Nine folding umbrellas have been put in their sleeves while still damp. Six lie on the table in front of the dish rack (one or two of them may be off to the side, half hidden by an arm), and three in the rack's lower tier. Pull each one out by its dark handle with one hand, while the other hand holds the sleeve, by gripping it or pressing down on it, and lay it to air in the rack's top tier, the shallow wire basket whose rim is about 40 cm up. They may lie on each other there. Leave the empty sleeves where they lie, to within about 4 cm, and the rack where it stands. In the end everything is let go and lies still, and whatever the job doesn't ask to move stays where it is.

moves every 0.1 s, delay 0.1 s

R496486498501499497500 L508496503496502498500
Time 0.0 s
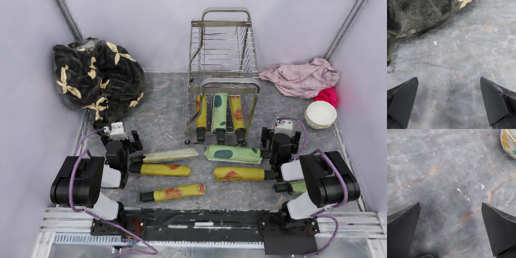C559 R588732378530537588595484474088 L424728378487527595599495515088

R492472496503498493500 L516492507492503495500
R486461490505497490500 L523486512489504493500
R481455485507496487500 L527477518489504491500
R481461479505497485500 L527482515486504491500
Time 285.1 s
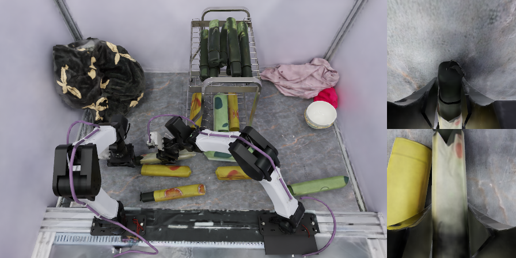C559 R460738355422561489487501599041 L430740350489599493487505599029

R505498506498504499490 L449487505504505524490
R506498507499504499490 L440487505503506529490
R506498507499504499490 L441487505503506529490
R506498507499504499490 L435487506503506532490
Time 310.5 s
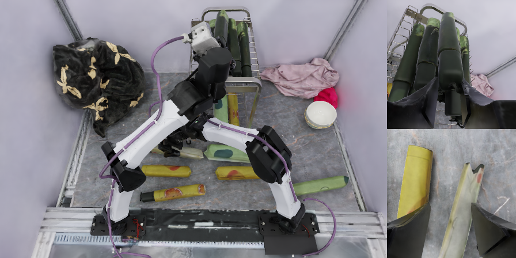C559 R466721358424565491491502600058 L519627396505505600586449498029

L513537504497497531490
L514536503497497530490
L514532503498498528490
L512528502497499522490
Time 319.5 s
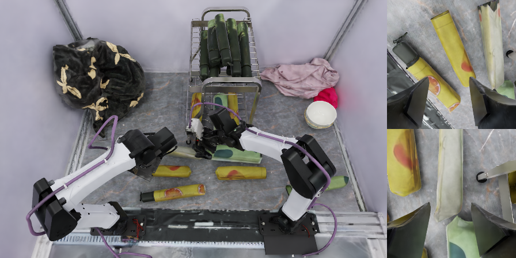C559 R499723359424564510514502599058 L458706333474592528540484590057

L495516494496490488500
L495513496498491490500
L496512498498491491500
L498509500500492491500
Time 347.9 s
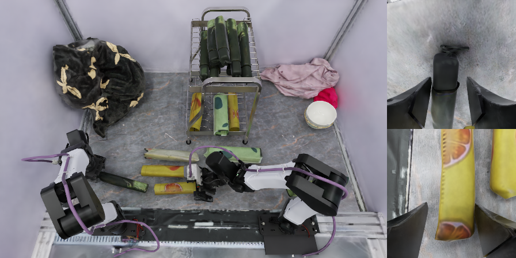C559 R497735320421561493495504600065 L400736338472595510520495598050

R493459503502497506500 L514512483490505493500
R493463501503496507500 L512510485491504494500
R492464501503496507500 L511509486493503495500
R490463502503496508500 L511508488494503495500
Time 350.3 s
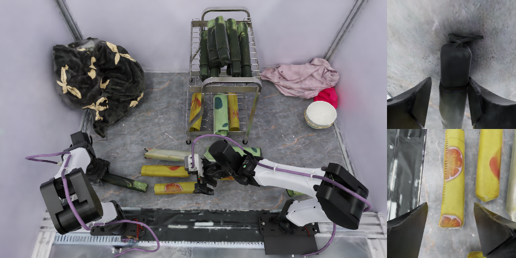C559 R496718322417556493492502600065 L404739334478597503525502597050

R502504500
R502504500
R502504500
R502504500
R502504500
R502504500
R502504499
R502503500
R502503499
hold
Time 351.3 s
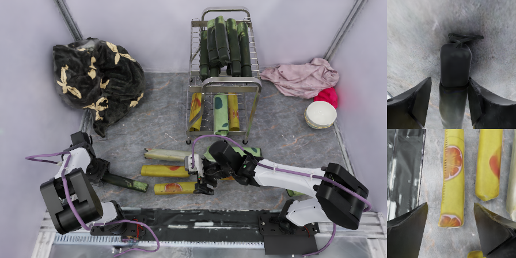C559 R496718322417556493493502600065 L404739334478597503525502597050

hold
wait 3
L500502502
L500505503
L500506504
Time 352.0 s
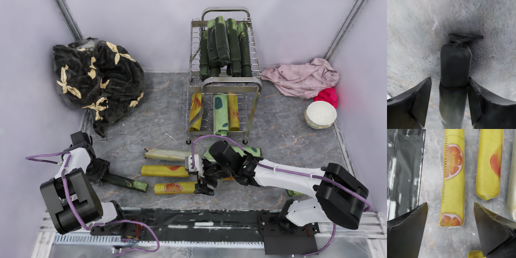C559 R496719322418556493493502600065 L404739334478597503525502597050

L499505504500500500460
L498503504500499500460
L498502502500499500462
L499501502500500500467
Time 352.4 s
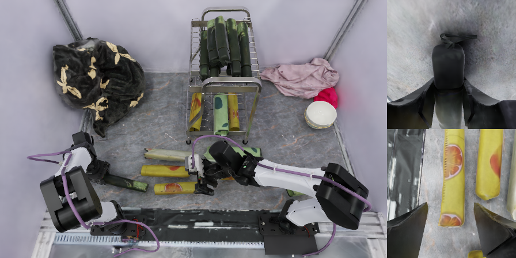C559 R496719322418556493493502600065 L404740334478598503526503597034

L499501502500500500467
L499501502500500500467
L499501502
L499501502
L499501502
L499501502
L499501502
L499501502
L499501502
L499501502
L499490503501499500508
L500479504503499500500
L501462503502499499500
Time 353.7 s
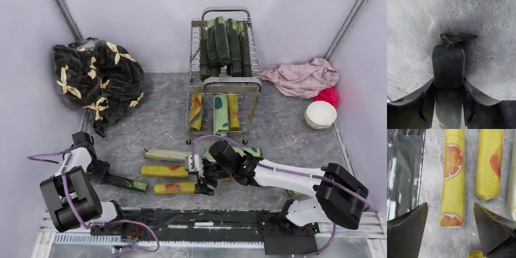C559 R496719322418556493493502600065 L404740334478598503525503597034

L502445505502499497500
L504433507503499496500
L510431503503500495500
L518434496502500492500
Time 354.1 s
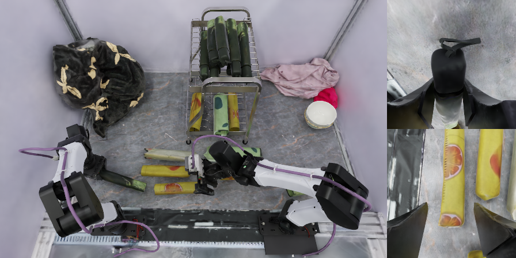C559 R496719322418556493493502600065 L404728336478598503525502597035

L525436490502500490508
L528436489506500488500
L529435490510500487500
L529434492515501486500
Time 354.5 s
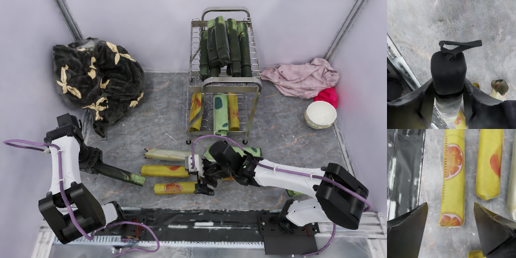C559 R496719322418556493493502600065 L407711335483598506525499597036

L528434493519501485500
L523436495522502485500
L520438497524503486500
L518453499519505489500
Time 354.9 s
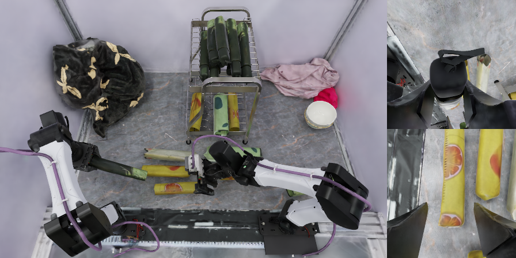C559 R496719322418556493493502600066 L411695333492598519521483596037

L517468502515506492500
L516480503510506494500
L513484504509505496500
L509484505508504497500
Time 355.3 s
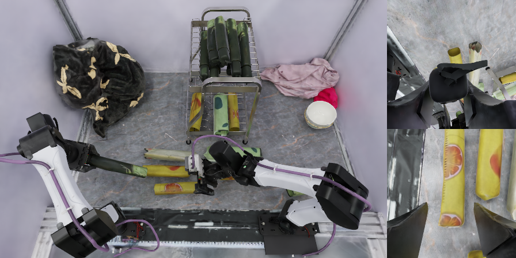C559 R496719322418556493493502600066 L413689332498596527521474594037

L508484505509503497500
L507485505508503498500
L505488504507502499500
L504493503504501499500
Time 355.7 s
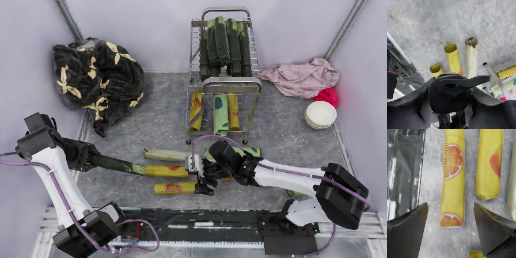C559 R496719322418556493493502600066 L415687333500595532522469592037

L502498502
hold
L499501502
L498501501
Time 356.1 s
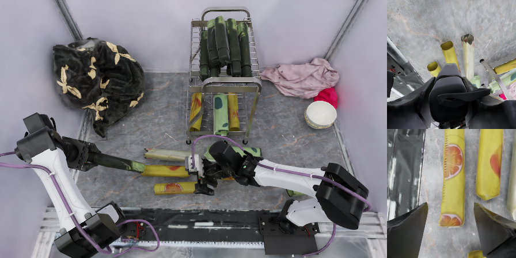C559 R496719322418556493493502600066 L416685333502594534523466591036

L498501501
L498501501
L498501501
L498501501
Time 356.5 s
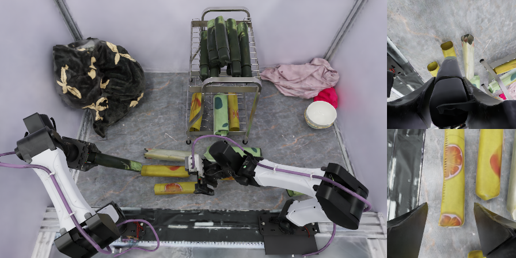C559 R496719322418556493493502600066 L416685333502594534523466591036

L498501501
hold
hold
hold
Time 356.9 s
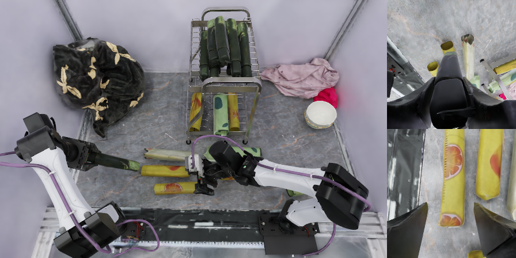C559 R496719322418556493493502600066 L416685333502594534523467591036

hold
hold
hold
hold
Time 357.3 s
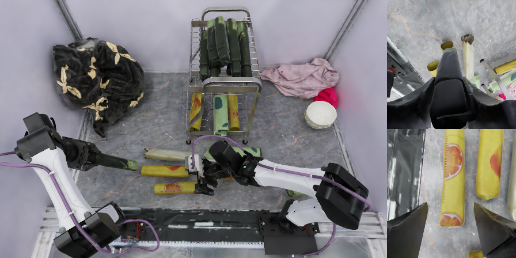C559 R496719322418556493493502600066 L416685333502594534523467591036

hold
hold
hold
hold
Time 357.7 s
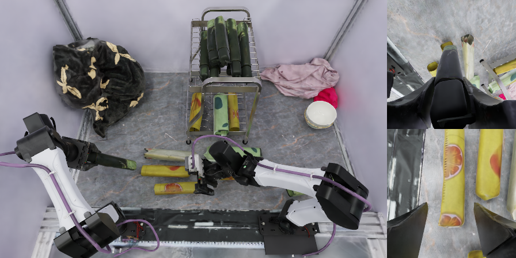C559 R496719322418556493493502600066 L416685333502594534523467591036

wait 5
L503496504502499500490
L507491508505498500490
L513482516510496500490
L518473522516495501467
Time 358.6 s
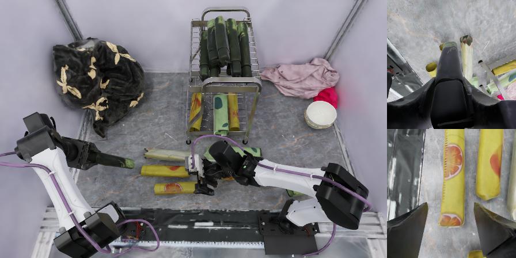C559 R496719322418556493493502600066 L416685334501594535521466591034

L524462530522493501467
L526454535527490501467
L527449541529488500490
L525446545530486500490
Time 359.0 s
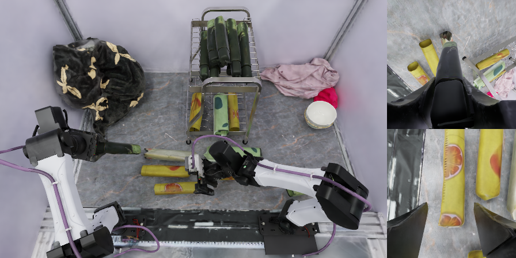C559 R496719322418556493493502600066 L424677341500587550521451585034

L523443549532484499490
L520439552533482499490
L519434555536481499490
L518428557538480498490
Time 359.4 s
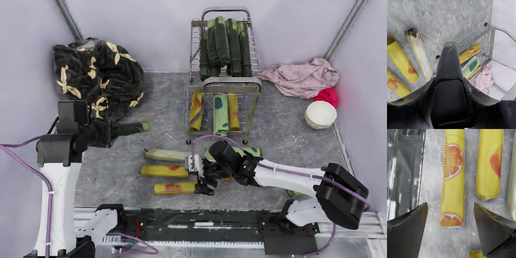C559 R496719322418556493493502600066 L435666351496575566518435574034

L507440547531482498490
L507437549532482497490
L509432550533482497490
L508438541530485497490
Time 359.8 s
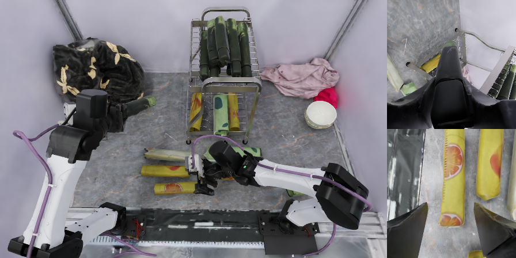C559 R496719322418556493493502600066 L442656363489560579513422561034

L516431544532487495490
L516426545534486494490
L508433537530486495490
L517429540531487494490
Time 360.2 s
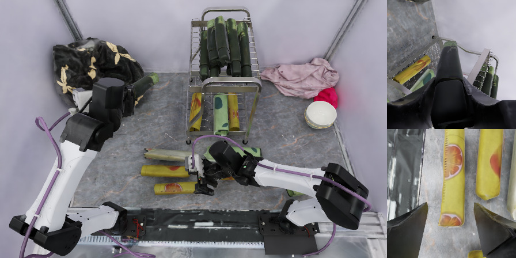C559 R496719322418556493493502600066 L450647374483546587511413548034

L520427541532487492490
L512433532528487492490
L514437530527489492490
L513442524525490492490
